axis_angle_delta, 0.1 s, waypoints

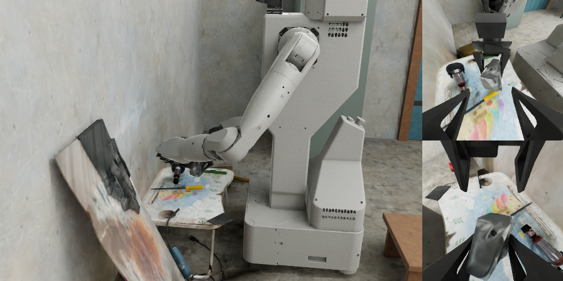R 435 -69 100, 34 74 -58, 91 -41 0, 53. L 465 -6 155, -34 -77 -54, -92 40 1, 80. Camera 94 1791 935, 14 -93 -34, -99 -15 0

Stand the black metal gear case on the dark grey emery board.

right position: 0.0 0.5 0.0; rotation: -0.28 0.84 0.47 0.1; gripper: 1.2
left position: -0.1 0.3 0.3; rotation: -0.26 -0.28 0.92 0.3; gripper: 8.2
